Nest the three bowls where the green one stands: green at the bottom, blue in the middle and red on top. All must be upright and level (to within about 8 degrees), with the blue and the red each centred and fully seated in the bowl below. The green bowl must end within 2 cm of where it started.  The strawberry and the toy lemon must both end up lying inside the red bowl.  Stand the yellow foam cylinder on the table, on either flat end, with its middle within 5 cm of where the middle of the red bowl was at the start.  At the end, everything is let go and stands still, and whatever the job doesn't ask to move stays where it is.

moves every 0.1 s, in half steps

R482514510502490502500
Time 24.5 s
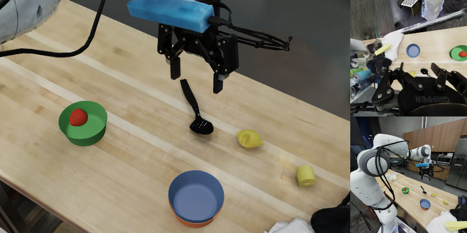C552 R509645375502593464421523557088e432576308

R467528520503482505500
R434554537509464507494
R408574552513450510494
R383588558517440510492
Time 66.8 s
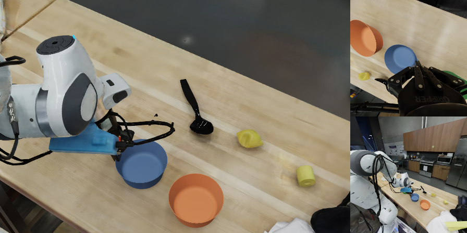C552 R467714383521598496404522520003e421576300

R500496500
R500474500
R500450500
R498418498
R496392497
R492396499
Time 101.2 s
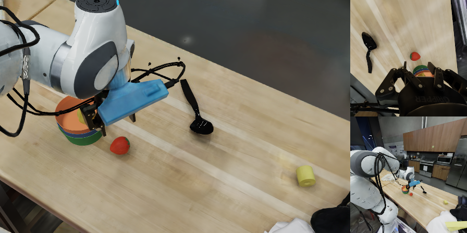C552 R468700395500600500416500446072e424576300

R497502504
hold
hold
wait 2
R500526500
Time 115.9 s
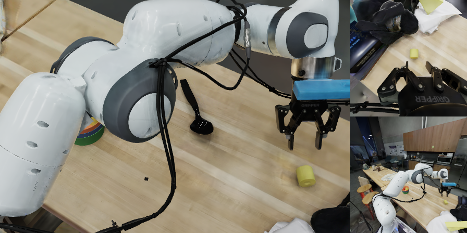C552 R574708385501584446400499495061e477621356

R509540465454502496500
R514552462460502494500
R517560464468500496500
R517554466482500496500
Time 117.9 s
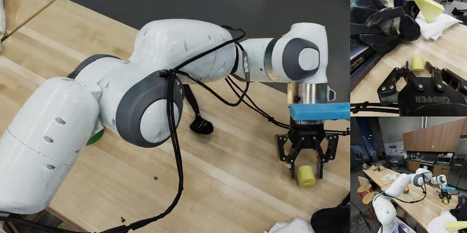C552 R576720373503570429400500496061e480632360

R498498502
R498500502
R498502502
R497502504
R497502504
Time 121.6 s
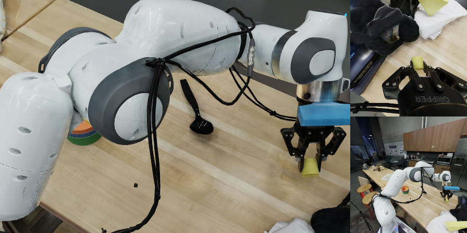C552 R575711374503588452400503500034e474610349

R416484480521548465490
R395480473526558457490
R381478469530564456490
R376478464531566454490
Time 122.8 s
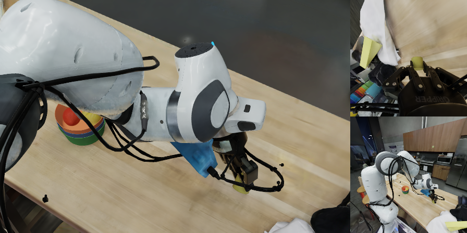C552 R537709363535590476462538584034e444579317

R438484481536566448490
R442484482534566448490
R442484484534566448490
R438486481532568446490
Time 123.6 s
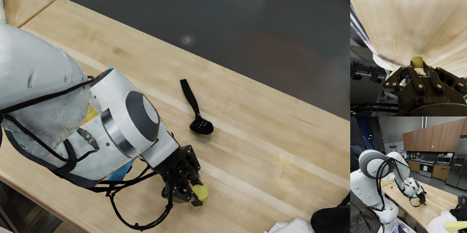C552 R513713357556578472532510594034e436577306

R495490491514536462490
R506504497508524471490
R516518502503514478490
R523526505500508484490
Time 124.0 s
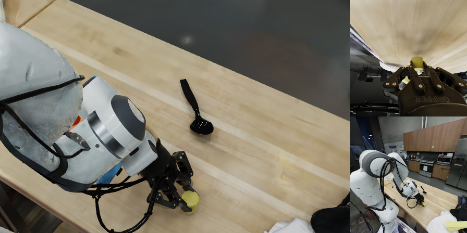C552 R510716354559575469544502590034e435577308

R527528508498504486490
R528520514498502488490
R530512518500500488490
R533502523500500488490
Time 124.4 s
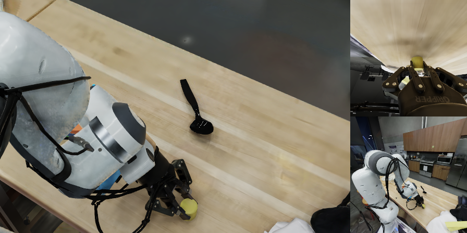C552 R509720353560574468545502589034e437577312

R533494525500500488490
R533492527499500490490
R533490527499498490490
R533490525499500490490
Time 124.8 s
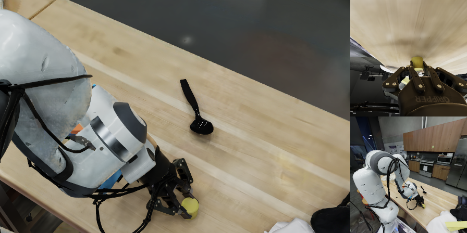C552 R510720354560573468545501589034e438577314

R527492520499500490490
R521496511499500494490
R512498504
R506498497
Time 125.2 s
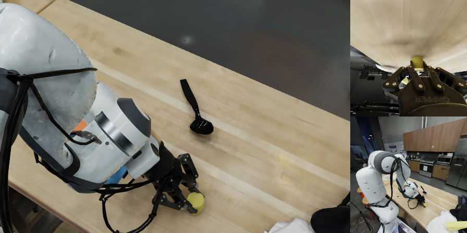C552 R513720356563571468545500589034e439578317

R501496496
R499496496
R499496496
R496496497
R496496497
R496496497
R496496497
R496496497
R496496497
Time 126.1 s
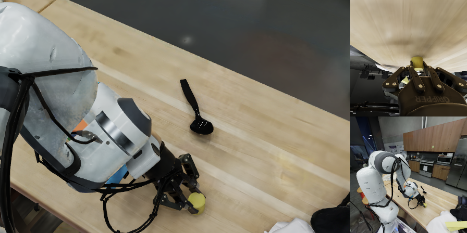C552 R513720356563571468545500589034e439578317

R496496497500500500540
R497496495500500500540
R490472501500500500540
R485448504500500500540
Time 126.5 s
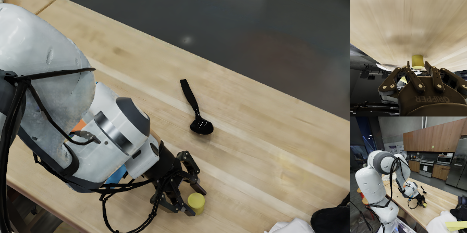C552 R513719356563570468545500589054e438578316

R474410511500500502535
R464382515499500504525
R464388513499498504515
R464406509501496504506
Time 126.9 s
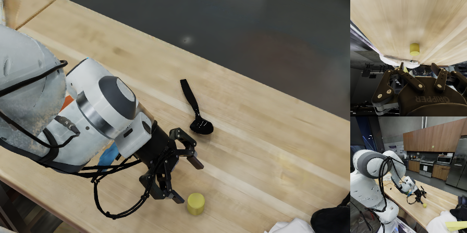C552 R510703359564569468546499589089e432576302

R474444500499498506500
R480476495499498506500
R488496496497498506500
R492504499497498506500
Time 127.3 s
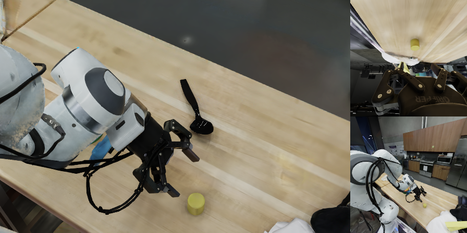C552 R508697358565570469545497589089e428577294

R494506501495500505500
R495504503497500506500
R497502504
R499500506
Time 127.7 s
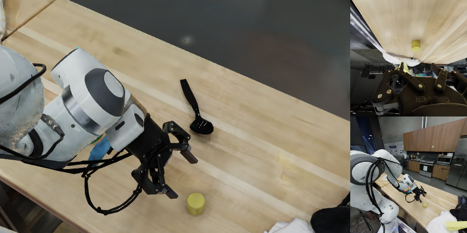C552 R507698358564570468545499589089e428577294

R501500506
R503500506
R503500505
R504500503
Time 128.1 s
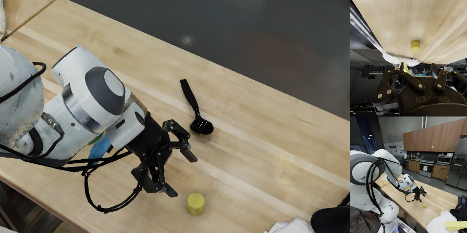C552 R507697359563571469545499589089e428577294

hold
hold
R502504500
hold
hold
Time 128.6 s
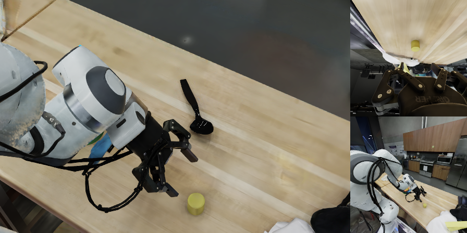C552 R507698359563571468545500589089e428577295

hold
hold
hold
hold
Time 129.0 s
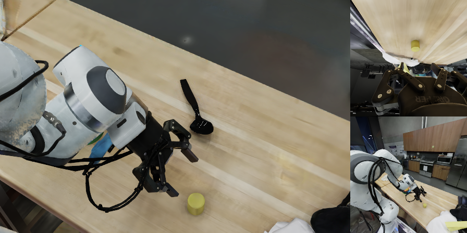C552 R508698359563571468545500589089e428576295

hold
hold
hold
hold
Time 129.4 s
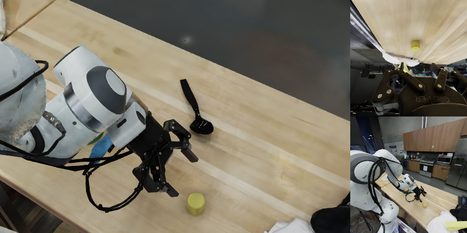C552 R508698359563571468545500589089e428576295

hold
hold
hold
hold
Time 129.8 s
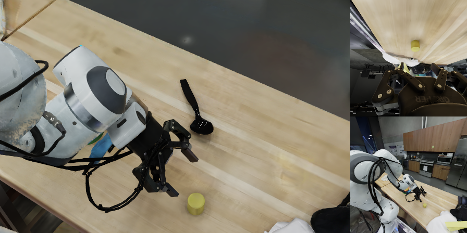C552 R508698359563571468545500589089e428576295

hold
hold
hold
hold
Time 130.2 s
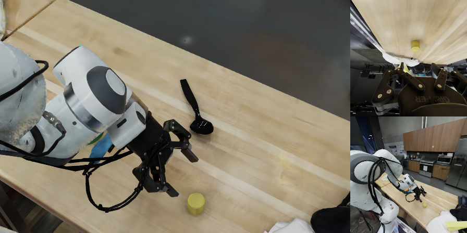C552 R508698359563571468545500589089e428576295

done
